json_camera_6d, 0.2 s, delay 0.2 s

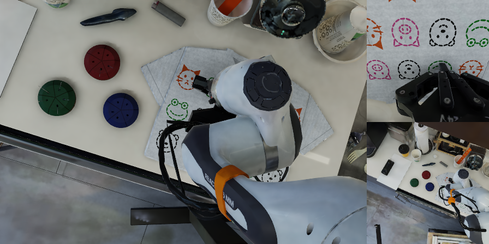R 70 -67 837, -13 -5 99, -93 -34 -14, 2. Camera 1010, 15 -1 -99
{"arm": {"position": [0.070, -0.067, 0.837], "rotation": [-0.344, 0.939, 0.000, -0.930, -0.341, -0.138], "gripper": 0.002}}

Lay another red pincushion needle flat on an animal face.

{"arm": {"position": [0.073, -0.065, 0.836], "rotation": [-0.331, 0.944, 0.007, -0.935, -0.327, -0.137], "gripper": 0.000}}
